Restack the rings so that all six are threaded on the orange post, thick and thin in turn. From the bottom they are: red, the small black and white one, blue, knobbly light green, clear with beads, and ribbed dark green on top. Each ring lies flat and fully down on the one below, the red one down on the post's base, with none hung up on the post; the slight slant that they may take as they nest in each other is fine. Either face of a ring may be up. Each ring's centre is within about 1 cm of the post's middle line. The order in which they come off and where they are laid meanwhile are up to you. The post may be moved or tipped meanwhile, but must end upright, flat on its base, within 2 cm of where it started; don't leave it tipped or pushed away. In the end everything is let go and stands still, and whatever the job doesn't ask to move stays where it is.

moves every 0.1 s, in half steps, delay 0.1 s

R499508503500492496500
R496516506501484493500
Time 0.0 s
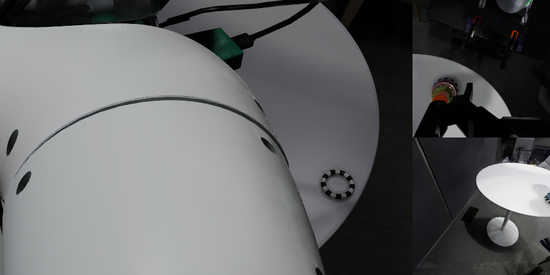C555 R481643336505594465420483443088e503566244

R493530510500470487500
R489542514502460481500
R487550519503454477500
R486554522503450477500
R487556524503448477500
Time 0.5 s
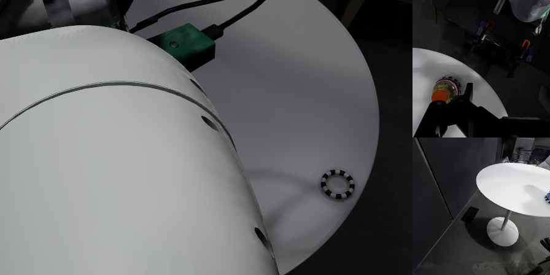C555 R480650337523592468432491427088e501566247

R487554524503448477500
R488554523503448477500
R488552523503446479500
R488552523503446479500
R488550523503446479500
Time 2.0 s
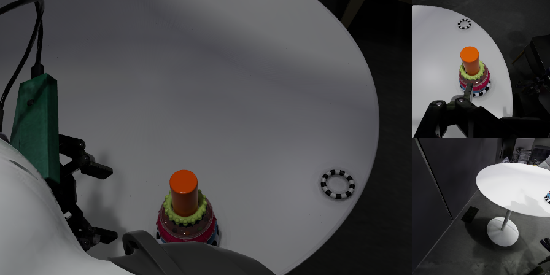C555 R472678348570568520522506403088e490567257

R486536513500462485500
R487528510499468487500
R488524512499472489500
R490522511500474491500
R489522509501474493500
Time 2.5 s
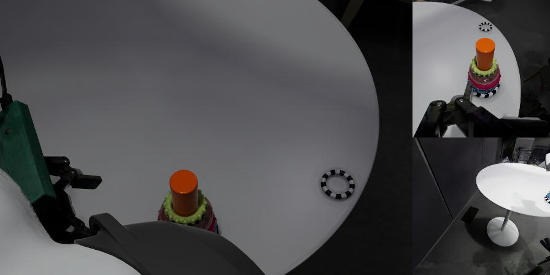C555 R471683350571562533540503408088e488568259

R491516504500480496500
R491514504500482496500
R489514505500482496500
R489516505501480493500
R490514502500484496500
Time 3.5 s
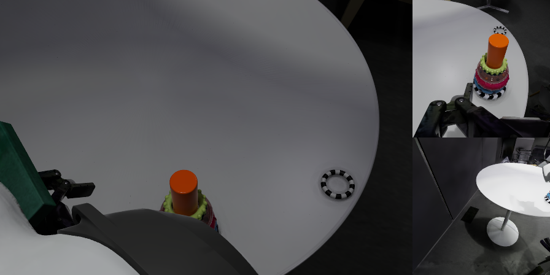C555 R470688351569557544554499416088e486568260

R497500499
hold
hold
hold
R502496499
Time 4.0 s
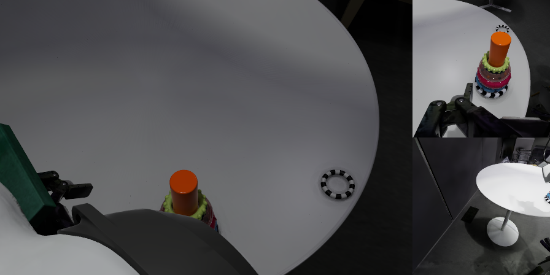C555 R469688351568557545555500416088e486568260

R502496499
R502496499
hold
hold
hold
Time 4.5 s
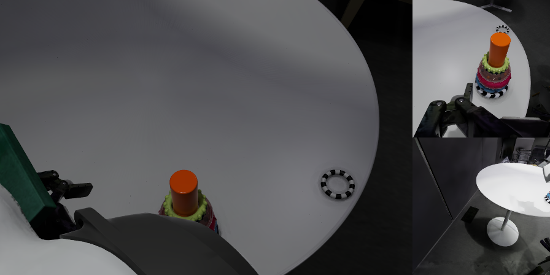C555 R469688351568557545555501417088e487568260

hold
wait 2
R507518506
R514534511
R525560517
R534580522
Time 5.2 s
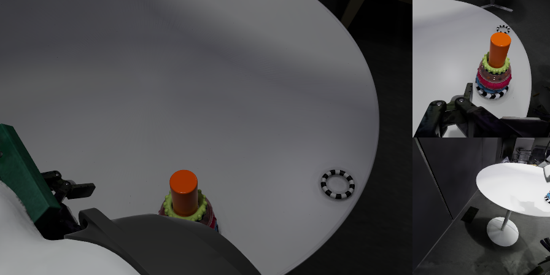C555 R470689352568558546556501417088e486568261

R531580521
R533588524
R535592528
R533588529
R534582531
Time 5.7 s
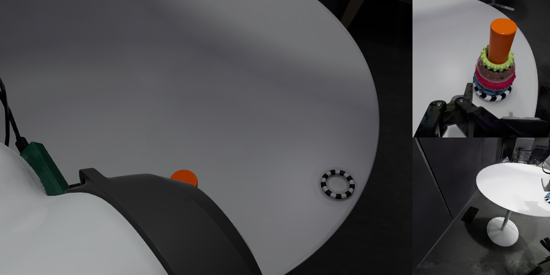C555 R477703355567557547556501417088e483571269

R530572532
R525560535
R519552533
R513542529
R512536527
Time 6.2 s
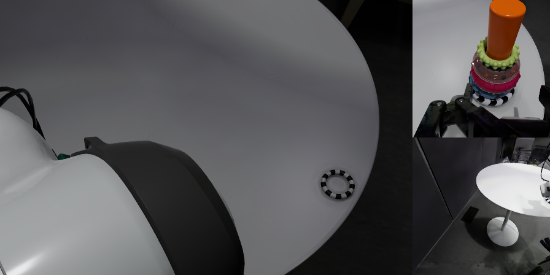C555 R483712357568557546556500417088e480574277

R512530525
R512528525
R512528525
R512528525
R513528525
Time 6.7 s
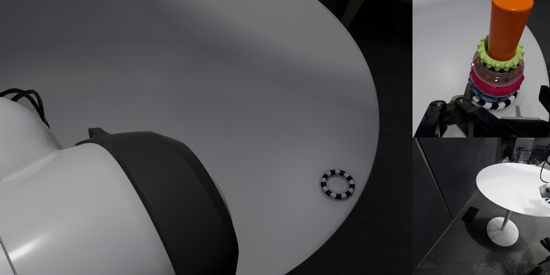C555 R485715359568557546556501417088e480576280

R510524522
R507522519
R502518519
R501516517
R501516517
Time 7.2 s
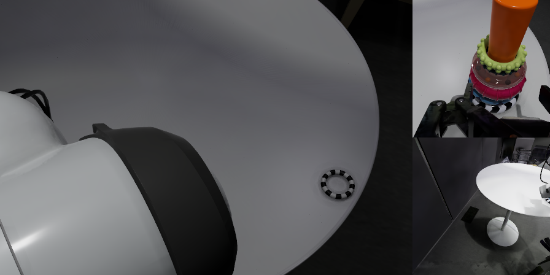C555 R486716360568557546556500417088e479577282

R500516515
R500514513
R498512510
R498508505
R496502502
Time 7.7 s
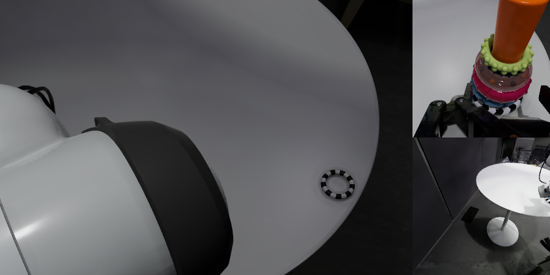C555 R487718362568558545555500416088e479578284

R497498497
R498494496
R501494497
R503494497
R504494498
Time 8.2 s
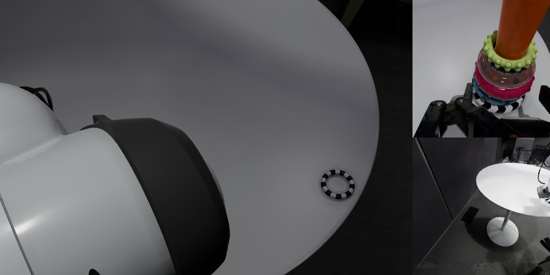C555 R486719362568558545555500416088e479578285

R503494497
R503494497
R503494497
R503494497
R515492504
R527492510
R535494515
R538496516
R533498514
R526500513
R515502509
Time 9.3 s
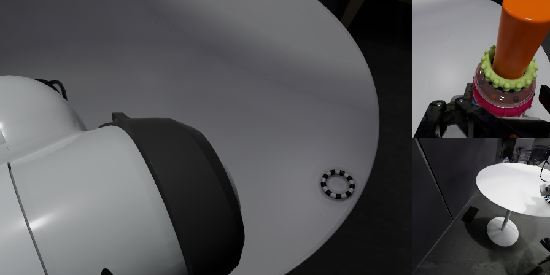C555 R492717365569556545554501416088e481578285

R510504507
R504504505
R502504504
R501504502
hold
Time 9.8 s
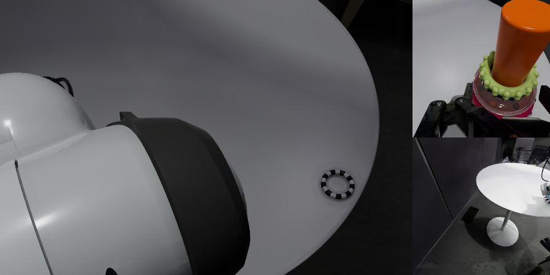C555 R493717366569557545554501416088e481578285

R501502502497498499460
R500500500497498499460
R497500499497498499460
R497500499499498498460
R499484489499498498460
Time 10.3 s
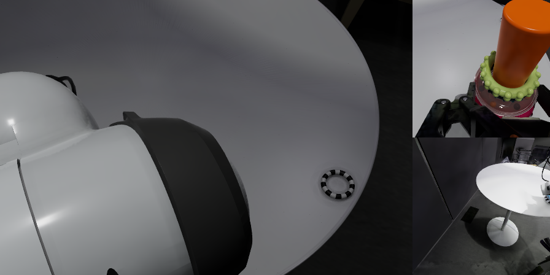C555 R494718366569557545555500416082e482578285

R499468478499500498460
R501440478
R499414478
R500388480
R502372479
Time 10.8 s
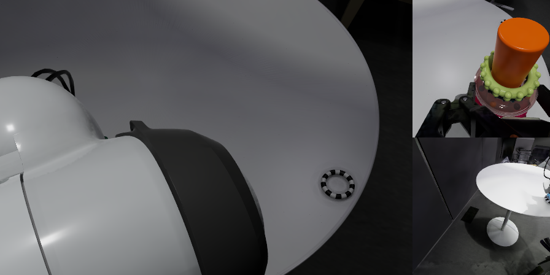C555 R493711365568558546556500417082e484575280

R503364479
R505364478
R505370478
R505376478
R492402502
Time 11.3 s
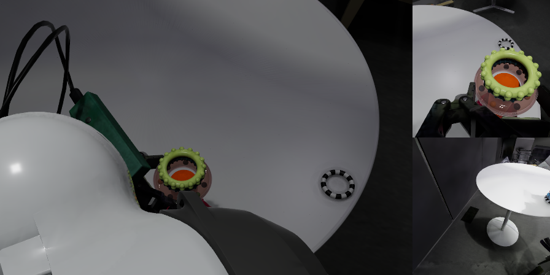C555 R493689366567558546556501417082e491568263

R477428526498506496490
R477458526498506496490
R465488544498508496490
R457512559498508495490
R447528572498510495490
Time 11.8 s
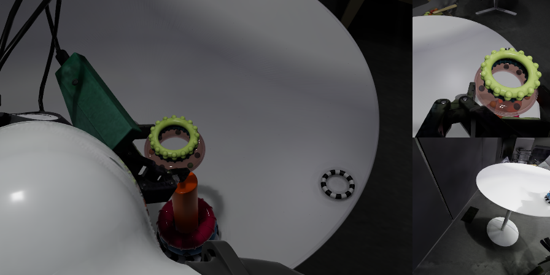C555 R490677370566558547557503418082e494567258

R453532565497510493490
R455546569497510493490
R457556570498512495490
R455564575498512495490
R464554561498512496490
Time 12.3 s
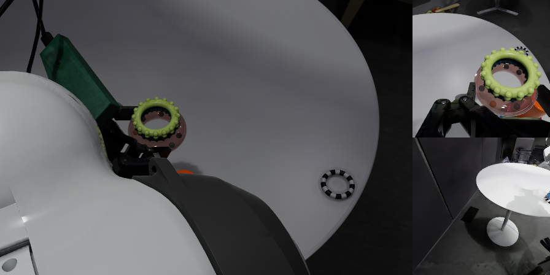C555 R482683383567558546556501417082e487571272

R472568555500514496490
R480580549501514497490
R485592549501514497490
R491576539501512497490
R500582538501512497490
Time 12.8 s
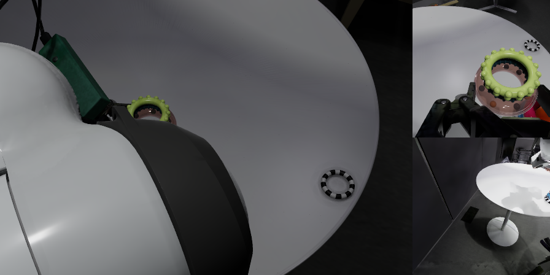C555 R479694391569558543554500416082e480578284

R506588537503510497490
R509598538504510498490
R506584532504508498490
R505592531502508499490
R503596531503508501490
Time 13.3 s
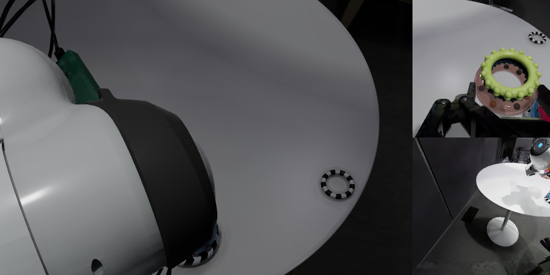C555 R481707395571558541551498414082e476586294

R506604532504506500490
R505612531504506500490
R505610524504506500490
R500600520
R497584517
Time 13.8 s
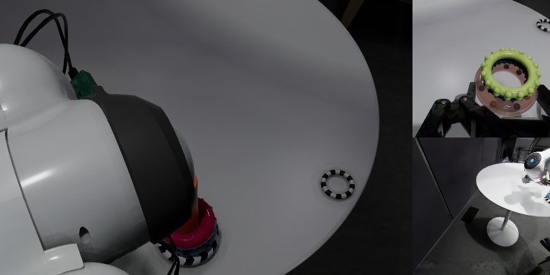C555 R483722397572557540550498413082e473594302

R496570515
R495560513
R496552511
R497548508
R497540508
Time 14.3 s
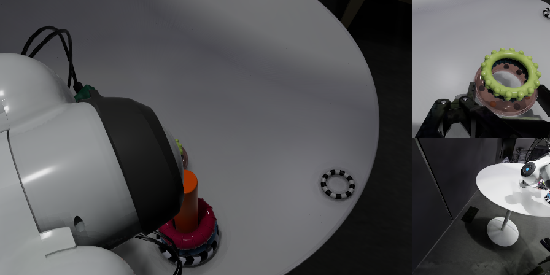C555 R483729398572557540549499413082e471599306

R498538505
R498538505
R498540505
R498542505
R497538503
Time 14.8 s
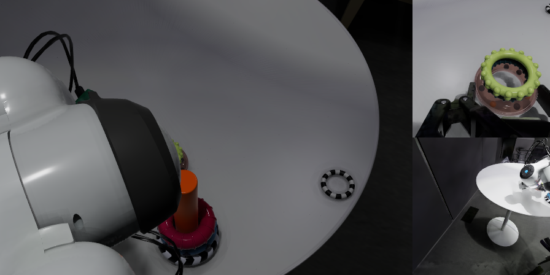C555 R483732399572557540549499413082e470602307

R497532503
R497528503503502501514
R497524503503502501506
R497524503503504501506
R497522503
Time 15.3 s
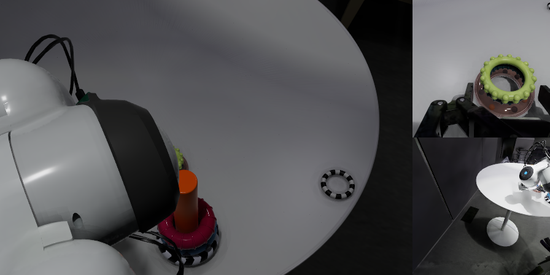C555 R483734399572557540549499413088e470603308

R498518501
R498510501
hold
hold
R500494496
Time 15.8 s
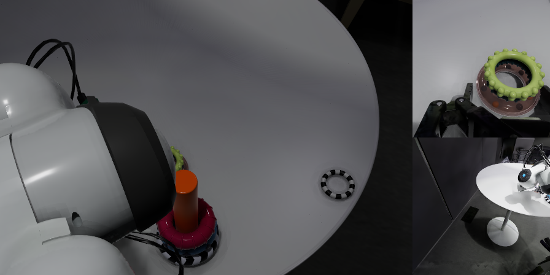C555 R482737400572557540548500412088e469606309

R500496496
R501496493
R502496495
R502496495
R502494495
R502496495
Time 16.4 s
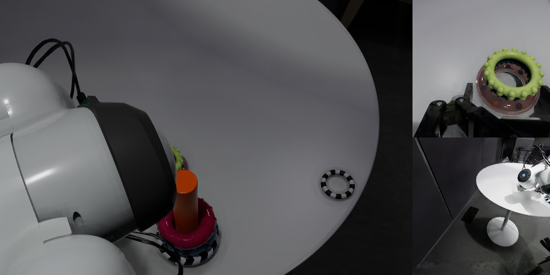C555 R482737400572557540548500412088e469606309

R500496496
R501496497
R483490488
R469484479
R447472465
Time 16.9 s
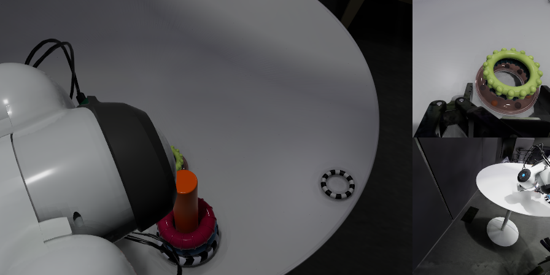C555 R481737399572557539548500412088e469605309

R435460453
R440458450
R441458439
R444462431
R447466427
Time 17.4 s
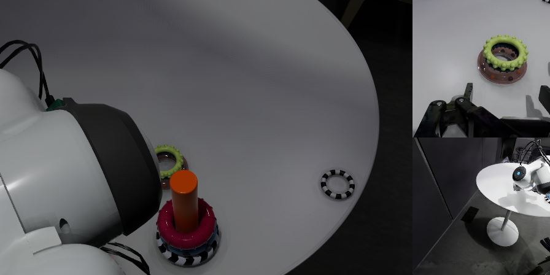C555 R470731393572558539547500412088e467601305

R468466416
R490466406
R509466404
R531466404
R547466406502498499500
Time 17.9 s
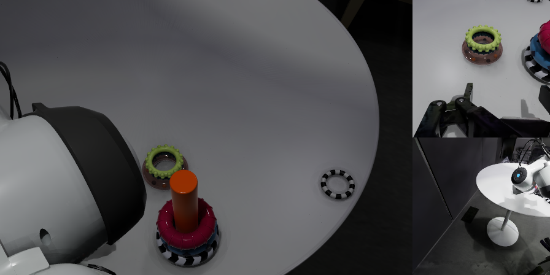C555 R465727377572557539548499412088e466594298

R555468409
R559474418
R555478433503494503500
R548484447504494505500
R543490459502494505500
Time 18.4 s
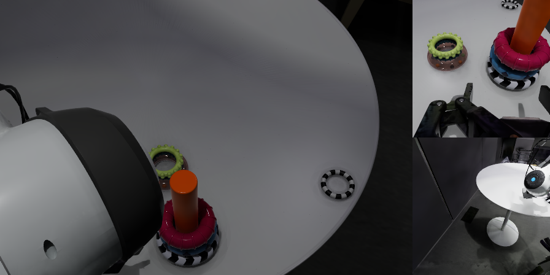C555 R475723363574555538547498412088e470586291

R533494472502494505500
R527500488501494506500
R523506498502496508500
R520510504502496508500
R519512509501496506500
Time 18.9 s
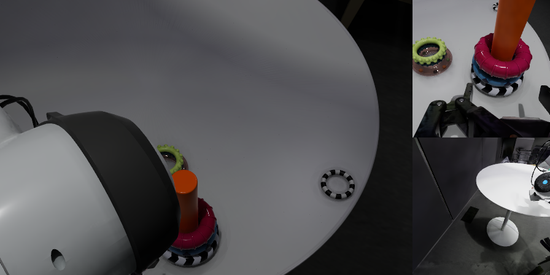C555 R480722359574555538547498412088e472583288

R518512510502496505500
R515514509502496505500
R512514508501496506500
R508514507501496506500
R505512506501496506500
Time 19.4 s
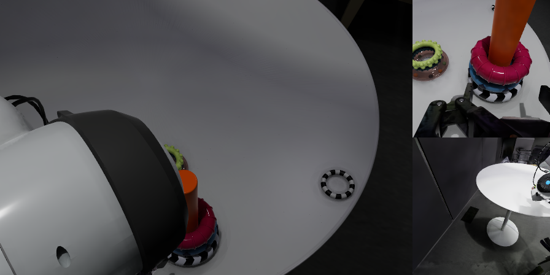C555 R483723360574555538547498412088e473583289

R502510508501496506500
R501510506501496506500
R499510507502496505500
R499510507502496505500
R500508504
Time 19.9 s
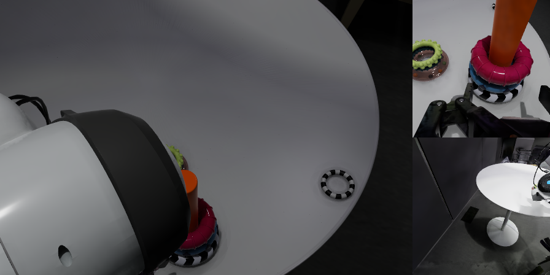C555 R483724360573556539548499412088e473583289

R501506502
hold
hold
R496498500
R496498500
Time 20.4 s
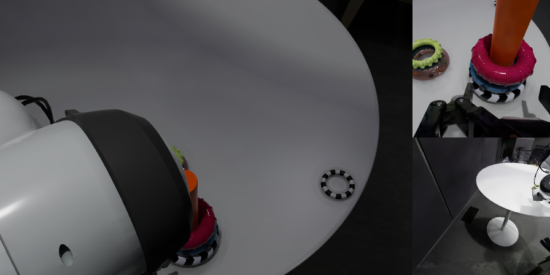C555 R484725360572557540548500413088e474583289

hold
hold
hold
hold
hold
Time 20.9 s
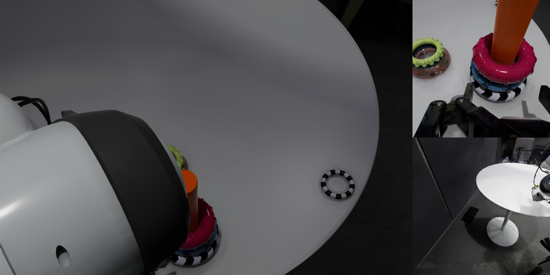C555 R483725360571557540549500413088e473583289

R511498506
R518498510
R523500512
R520500511
R518502511
R516504510
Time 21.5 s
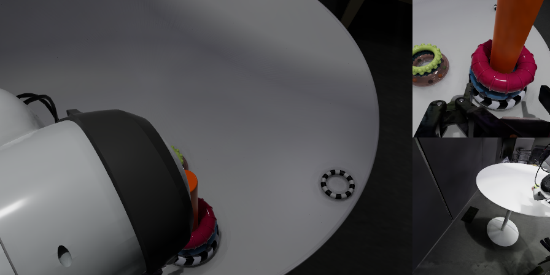C555 R486724362572556540548500412088e474583289

R518506510
R515506509
R514506507
R511506506
R509506505
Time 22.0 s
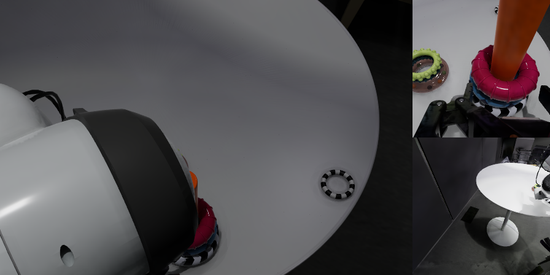C555 R489724363572556541548501413088e474583290

R506508504
R505508502
R505506502
R504506500
R502504499
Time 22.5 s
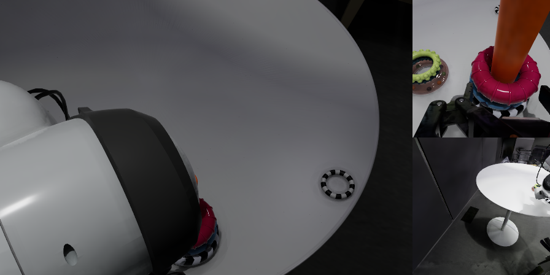C555 R490724364572557540548501412088e475583290

hold
R495502498
R496500500
hold
hold
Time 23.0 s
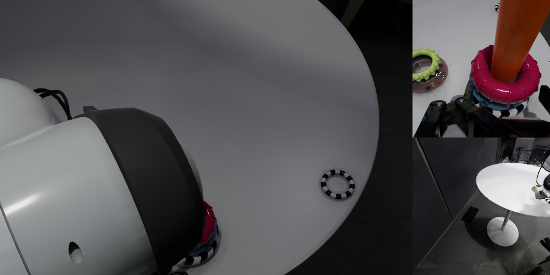C555 R489725364571557540549501413088e475583290

R505500502
R508500503
R510500507
R511500506
R510500507
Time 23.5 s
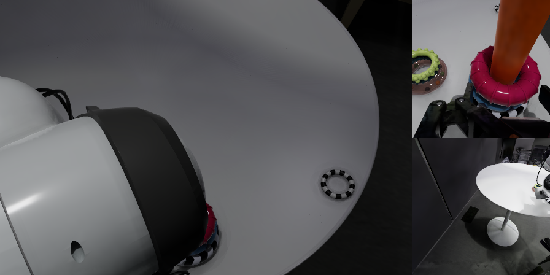C555 R490725364572557540549500413088e476583290

R510500507
R507500506
R504500505
R503500503498500501486
R502502504498500501486
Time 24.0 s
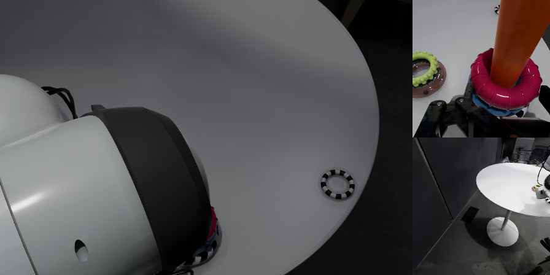C555 R491725364572557540549500413088e476583291

R502502504498500501487
hold
hold
hold
hold
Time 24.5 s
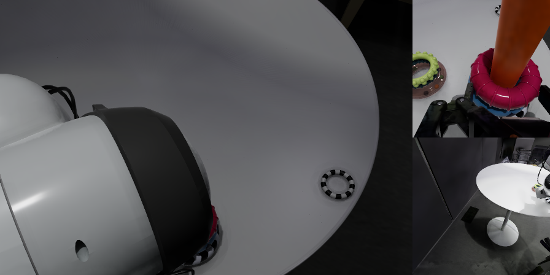C555 R492725365572557540549500413087e476583290

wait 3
R496484486
R495468476
R495436474
R496406473
R496374477
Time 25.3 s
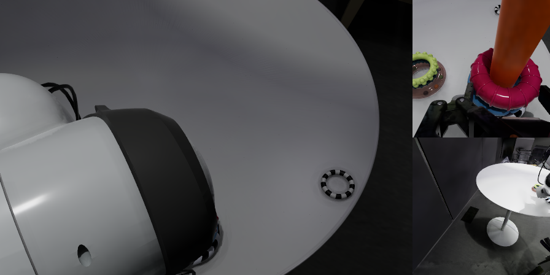C555 R491722364571558539549499413087e478580287

R499352478
R503342477
R505338473504500494490
R505342472504500494490
R506348471504502494490
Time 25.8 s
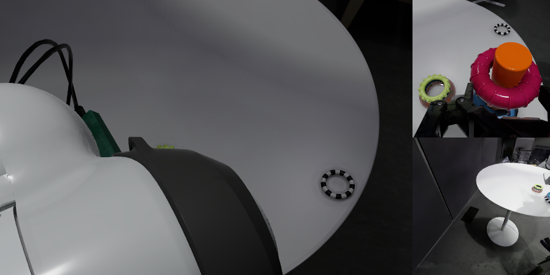C555 R490701365570560540549500413087e485572274

R499358474504502494490
R493366479502502495490
R466412489501500493490
R443454500501500493490
R424488511501500493490
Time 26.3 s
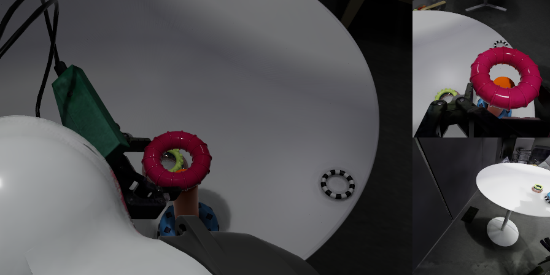C555 R486680365569560542551501414087e491567260

R437500511501502493490
R436518518500502491490
R436530523500504491490
R427540527503504492490
R437534522504506494490
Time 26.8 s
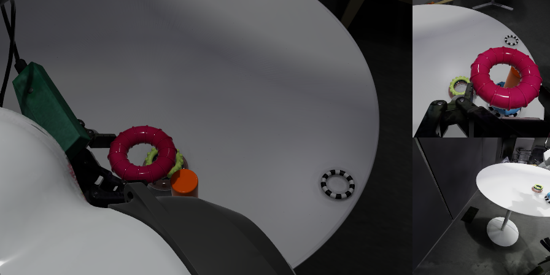C555 R474684369567560544555500416087e486570266

R441544525504504494490
R446552527504500494490
R445562529506498493490
R453552526506496495490
R454562530506494495490
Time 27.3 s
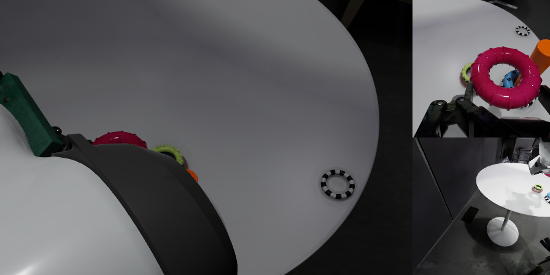C555 R465694373567560545557498418087e479575276

R457568531507492497490
R457576535507490497490
R463564530507494497490
R465570529508492498490
R463574530508492498490
